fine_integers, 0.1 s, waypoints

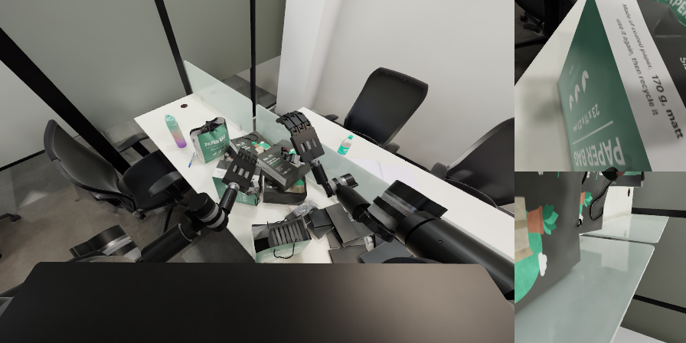R 758 -138 328, 28 96 -6, 93 -25 28, 102, tips -35 86 166, 27 196 216, 24 223 192, 24 241 160. L 590 72 220, 29 -64 -71, -87 -49 9, 122, tips -34 -91 164, 68 -223 214, 65 -250 188, 62 -267 155. Base. Camera 113 1 948, 59 0 -81, 0 -100 0
75753,-13825,32795,-13487,-13525,-15738,10236,-3453,8626,16588,2725,19552,21554,2434,22292,19215,2372,24083,16039,58951,7224,22021,22209,-12489,8449,12200,-3414,-9082,16449,6830,-22292,21407,6468,-24979,18845,6172,-26695,15502,0,0,0

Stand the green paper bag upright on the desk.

75774,-13887,32774,-13536,-13484,-15722,10233,-3512,8585,16621,2714,19547,21551,2455,22304,19224,2402,24097,16048,58964,7219,22069,22200,-12529,8463,9252,-3667,-9120,16084,2087,-19969,20023,922,-22173,17398,830,-23805,14197,-5,-4,14
